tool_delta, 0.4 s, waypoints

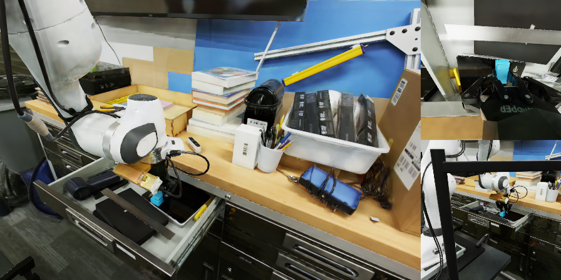R -140 493 523, 4 99 9, -86 -1 50, 32. Camera 732, 2 47 88, 100 -5 0

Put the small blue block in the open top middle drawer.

R487501506501499499468
